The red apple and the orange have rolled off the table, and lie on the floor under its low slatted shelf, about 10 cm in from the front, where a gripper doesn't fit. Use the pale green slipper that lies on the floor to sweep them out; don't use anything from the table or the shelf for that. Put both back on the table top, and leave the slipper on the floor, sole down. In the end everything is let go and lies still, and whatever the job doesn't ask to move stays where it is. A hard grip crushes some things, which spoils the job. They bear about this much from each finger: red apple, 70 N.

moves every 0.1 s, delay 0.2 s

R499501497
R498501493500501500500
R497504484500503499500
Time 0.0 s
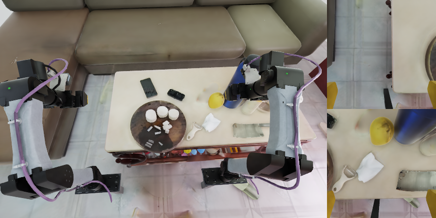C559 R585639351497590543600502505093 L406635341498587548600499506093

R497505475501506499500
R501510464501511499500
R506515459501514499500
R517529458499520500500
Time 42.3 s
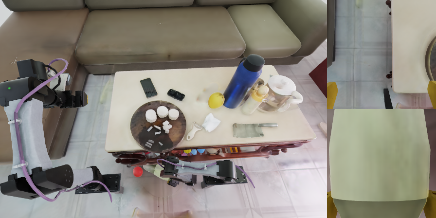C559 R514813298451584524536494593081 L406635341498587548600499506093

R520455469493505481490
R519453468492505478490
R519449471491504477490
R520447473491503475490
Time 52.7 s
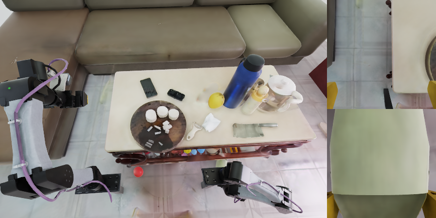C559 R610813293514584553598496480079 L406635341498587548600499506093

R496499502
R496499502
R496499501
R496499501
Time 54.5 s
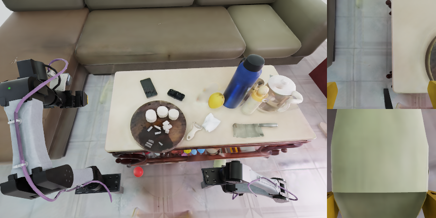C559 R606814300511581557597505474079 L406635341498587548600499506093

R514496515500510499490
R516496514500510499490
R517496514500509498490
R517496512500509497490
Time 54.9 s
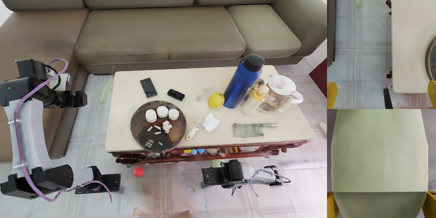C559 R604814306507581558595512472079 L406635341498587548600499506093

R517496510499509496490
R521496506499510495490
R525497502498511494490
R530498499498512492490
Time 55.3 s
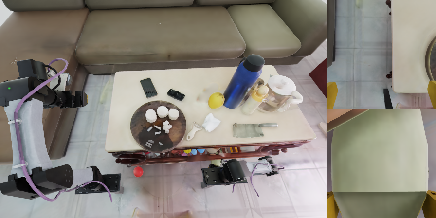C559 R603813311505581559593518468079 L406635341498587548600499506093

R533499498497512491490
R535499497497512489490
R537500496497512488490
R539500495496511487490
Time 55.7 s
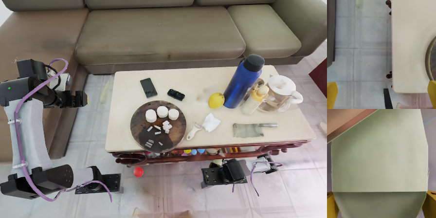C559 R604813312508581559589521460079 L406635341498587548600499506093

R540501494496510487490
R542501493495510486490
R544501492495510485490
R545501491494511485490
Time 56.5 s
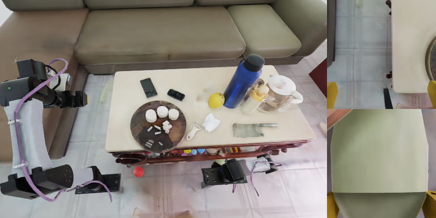C559 R610814312515581556584519450079 L406635341498587548600499506093

R548499487494514486490
R550498486494514486490
R552497485494515486490
R554496485494516486490
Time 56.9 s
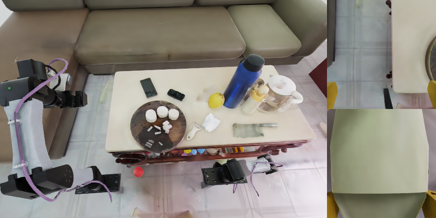C559 R613814311519582555581518445079 L406635341498587548600499506093

R555496486494516486490
R555495486494515486490
R557495486494516485490
R558494487494516485490
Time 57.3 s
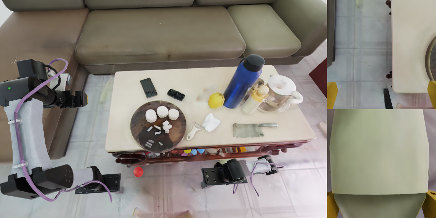C559 R615815310521582553577519439079 L406635341498587548600499506093

R557493488494514485490
R556492488494513484490
R556492489494512484490
R555491490494511484490
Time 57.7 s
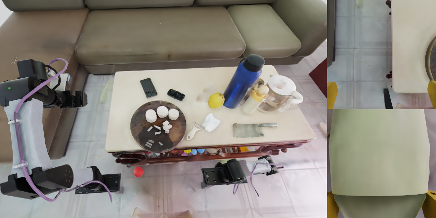C559 R616816309524583551573519435079 L406635341498587548600499506093

R554491491494510483490
R553490492494509483490
R553490492495508483490
R552490493495508483490
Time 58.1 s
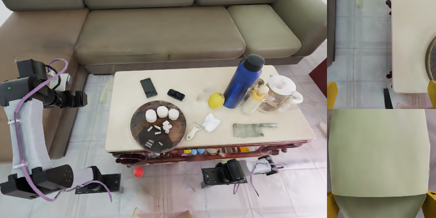C559 R617816308525583549571519432079 L406635341498587548600499506093

R549490494496507484490
R539490495497505486490
R527490498499502489490
R516491501500500491490
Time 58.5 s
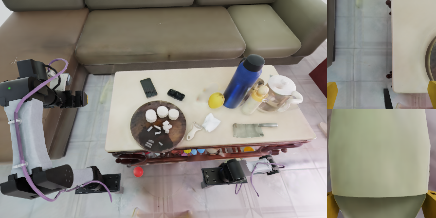C559 R623816307531584544568513428079 L406635341498587548600499506093

R510493503501498493490
R507494504502498495490
R503496504502498497490
R500498504
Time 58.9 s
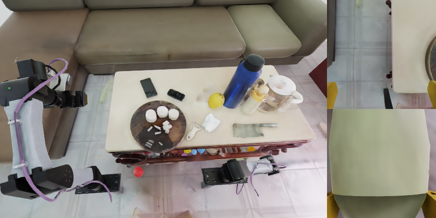C559 R630815305540582541566506425079 L406635341498587548600499506093

R498499503
R496500503
R496501503
R496501502
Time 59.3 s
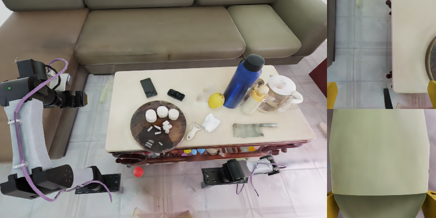C559 R631814306542581542566504425079 L406635341498587548600499506093

R496501501
R496501501
R496501500
R497501500
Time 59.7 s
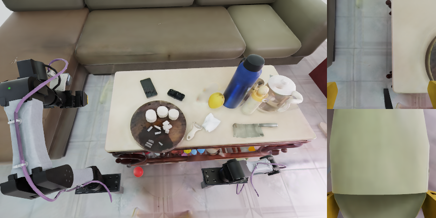C559 R631813306541580543567506426079 L406635341498587548600499506093

R497502499
R497502499
R497502499
R497501499
R497501499
R497501499
R497501499
R497501499
R497501499
R495502501499496501490
R492502502500493501490
R487504501500490503490
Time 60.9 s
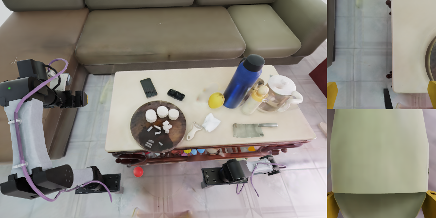C559 R631813307541580543567505426079 L406635341498587548600499506093

R483505499500489505490
R489505501500487506490
R494505505501485506490
R509503510501484505490
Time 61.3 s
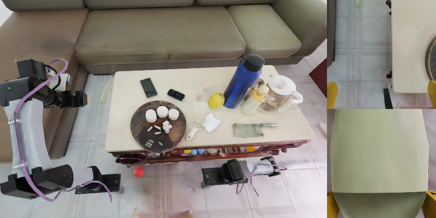C559 R629814307538580546572505431079 L406635341498587548600499506093

R522501512502484503490
R527500510502485503490
R524500508502486504490
R516501505502486506490
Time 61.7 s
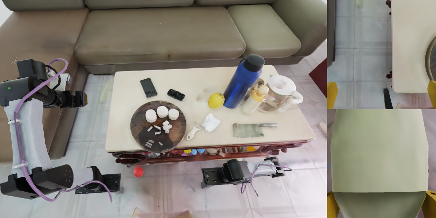C559 R631815308529582550581507442079 L406635341498587548600499506093

R510502504501486507490
R508502505501486508490
R509501506501486508490
R510499507502487507490
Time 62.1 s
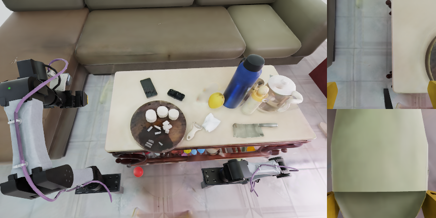C559 R641815310524581554588506452079 L406635341498587548600499506093

R512499506501487507490
R511498505501488507490
R512498505501489507490
R512498505501491506490
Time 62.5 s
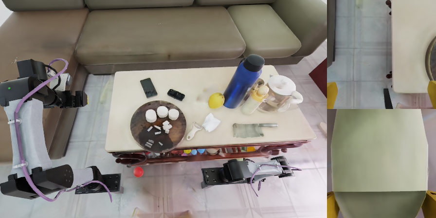C559 R648815313516581556594506465079 L406635341498587548600499506093

R512497506501492506490
R511497501501494505490
R513496497501495503490
R510496489501497502490
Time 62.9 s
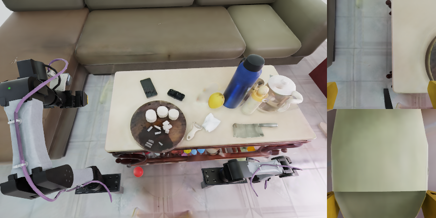C559 R654815314511581557596506473078 L406635341498587548600499506093

R506496483
R503496478501500502490
R502496479
R501496485500499502490
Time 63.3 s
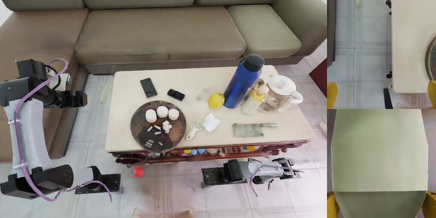C559 R657815311510581558597504477078 L406635341498587548600499506093

R501496487
R502495488501501502490
R501495488501501503490
R500495488501502503490
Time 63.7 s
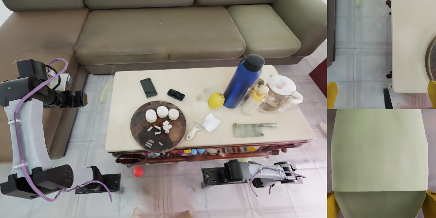C559 R657816307511581558597503478078 L406635341498587548600499506093

R500495491501502504490
R500495491501503504490
R499495490501503504490
R499495491501503504490
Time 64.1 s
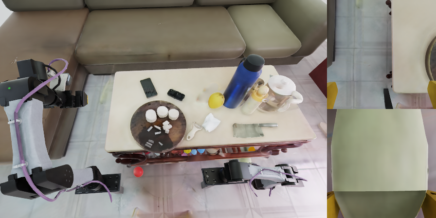C559 R657816304511581558598502478078 L406635341498587548600499506093

R499495493501503504490
R500495496501502505490
R500495497501502505490
R500495497501502505490
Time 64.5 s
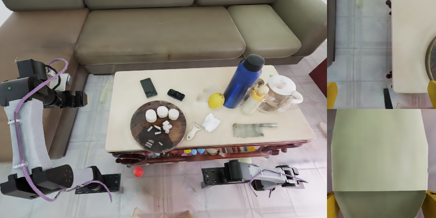C559 R657816303512581558597502478078 L406635341498587548600499506093

R501495497501502505490
R501495497501502504490
R502496498501501503490
R502497499
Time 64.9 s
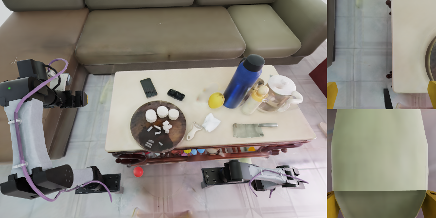C559 R656815302510581558597504477078 L406635341498587548600499506093

R503498500
R503499501
R503499501
R503499501
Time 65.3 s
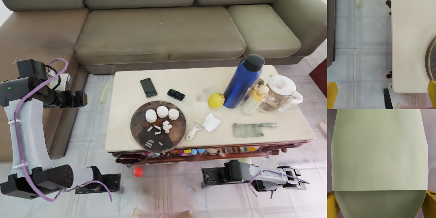C559 R656814302509581558597506476078 L406635341498587548600499506093

R502499501
R502499501
R502500501
R502500501
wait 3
R501498503503501498490
R501497505505501497490
R498498506506503498490
R495500506507505498490
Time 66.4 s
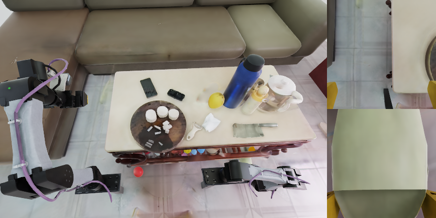C559 R657814302509581558597507476078 L406635341498587548600499506093

R496501515506505500490
R496502523504505501490
R494504532502503503490
R492506538501500504490
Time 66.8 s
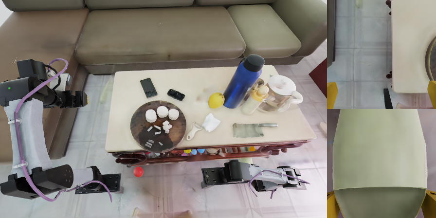C559 R657813304510578562596508473078 L406635341498587548600499506093

R496506528501498502490
R504507514500498500490
R506507499
R499509490499500500490
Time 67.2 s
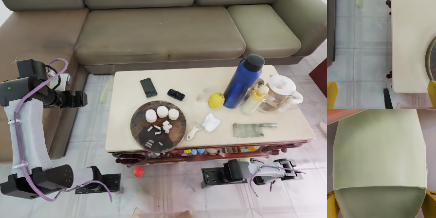C559 R659812314509577563596509475078 L406635341498587548600499506093

R487511484
R481512480499499503490
R480511479499498502490
R480511480
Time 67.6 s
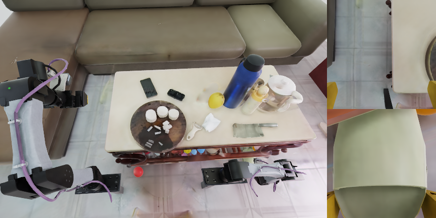C559 R665811313513576563596506474078 L406635341498587548600499506093

R481510485499498501490
R481510488
R480510491
R479510491499498502490
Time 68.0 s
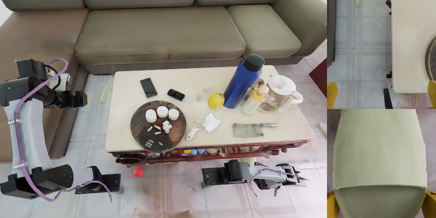C559 R665812306514576563596505473078 L406635341498587548600499506093

R478510491499499503490
R478510493499499503490
R477510493499499504490
R476510494499500504490
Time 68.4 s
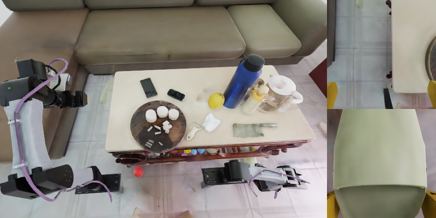C559 R665812304515576563596503474078 L406635341498587548600499506093

R476510495499500504490
R476510497500499505490
R478510499500499504490
R478509501500499504490
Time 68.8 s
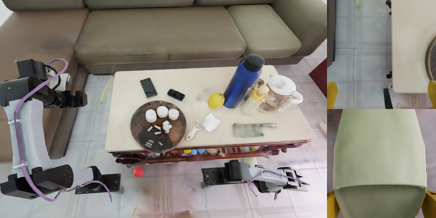C559 R665812302516576563596503473078 L406635341498587548600499506093

R478509501500499504490
R478509501500498504490
R479509501500498504490
R481509502500498504490
R482508503500499504490
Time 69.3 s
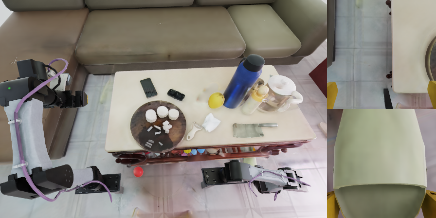C559 R664812301516577562596503473078 L406635341498587548600499506093

R483508503500499504490
R486507502500500503490
R491505501
R495504500
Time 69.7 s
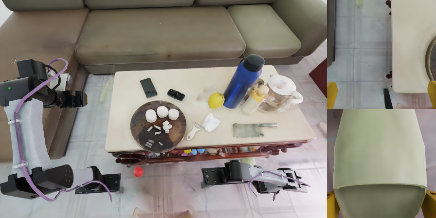C559 R661813302514576563596504474078 L406635341498587548600499506093

R500502499
R501501499
R501501498
R502501498
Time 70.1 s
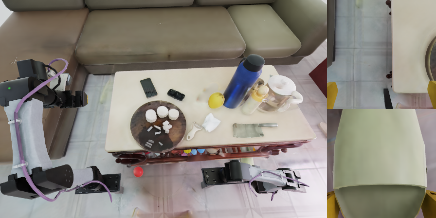C559 R659813302513576564596506474078 L406635341498587548600499506093

R503501498
hold
hold
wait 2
R501500497
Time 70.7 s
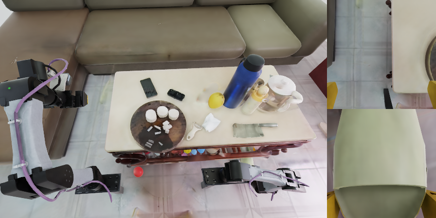C559 R659814302513577563596506474078 L406635341498587548600499506093

R500500494
R498499487501500498490
R496499479503500497490
R494495473506500496490
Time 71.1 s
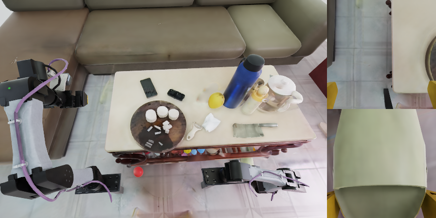C559 R659814301513577563596505474078 L406635341498587548600499506093

R492492472510499496490
R496484481514496493490
R503477491517494490490
R509471504519494489490
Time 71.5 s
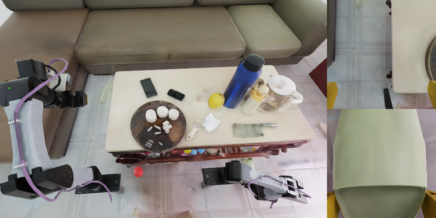C559 R658814292517576562596502471078 L406635341498587548600499506093

R513468513520495490490
R513470515518496492490
R513473513516498493490
R514477509512499495490
